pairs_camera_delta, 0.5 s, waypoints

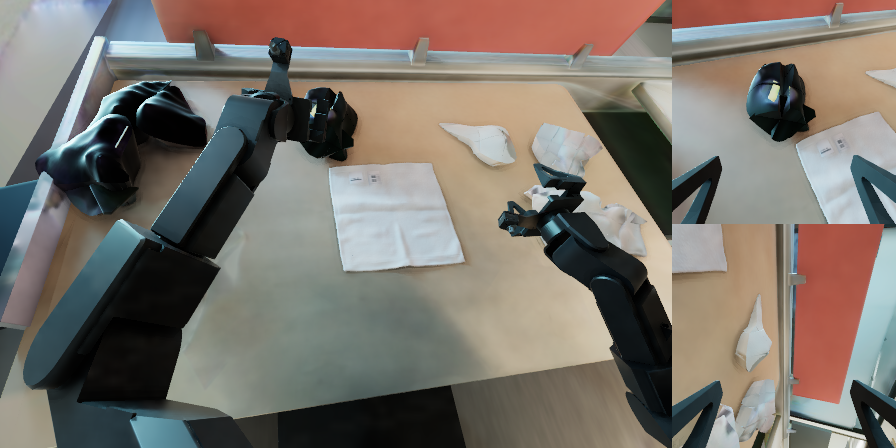R 395 -76 614, -13 -74 66, 7 -67 -74, 100. L -73 -205 546, 21 -39 89, 97 21 -14, 99. Camera 648, 10 -46 -88

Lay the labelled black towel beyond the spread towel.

R: position x=+0 y=+0 z=+0 rotation rx=+0.1 ry=+0.1 rz=+0.0 grip=+1 | L: position x=-8 y=+21 z=-12 rotation rx=+0.1 ry=-2.8 rz=+4.6 grip=+1
